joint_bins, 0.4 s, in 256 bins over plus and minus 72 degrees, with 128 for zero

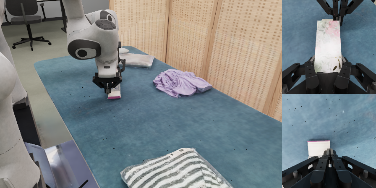R joints 26 22 17 -140 55 174 52, 393 79 40, 7 32 -94, -94 33 4, 1. L joints -5 24 8 -130 -46 128 105, 459 183 43, -20 -53 -82, -94 33 1, 53. Camera 117 -770 517, 40 77 -49, 89 -46 0

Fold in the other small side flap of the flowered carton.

127 130 125 132 124 126 128 0 128 128 128 128 128 128 128 42
